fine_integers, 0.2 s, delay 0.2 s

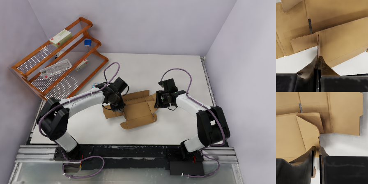R 280 -155 46, 37 36 -86, 19 -93 -31, 9. L 232 53 84, 25 -22 -94, 29 -91 29, 1. Camera -184 1 969, 52 -4 -85, 0 -100 5
28006,-15533,4553,-27261,-1716,-5730,917,23222,5295,8436,28232,4711,3145,150

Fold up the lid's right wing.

31686,-13701,4785,-27546,-2026,-6668,290,23444,4803,8862,28029,4406,3275,0
